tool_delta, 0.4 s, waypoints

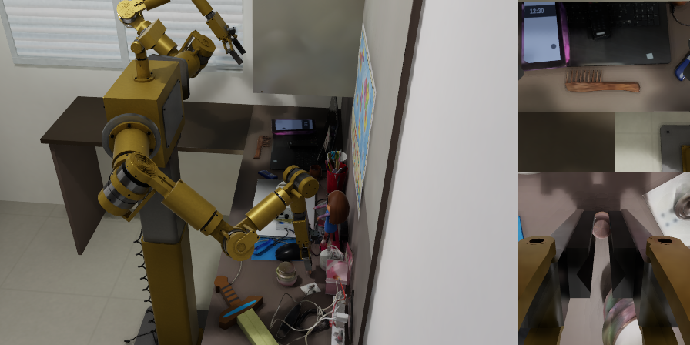R 170 1271 1300, 18 98 -1, -10 1 -99, 8. L -66 872 2139, 58 81 -4, -9 2 -100, 91. Camera 1322, 0 56 83, 100 0 0

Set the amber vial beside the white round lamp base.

R497501505500500500519 L500500500
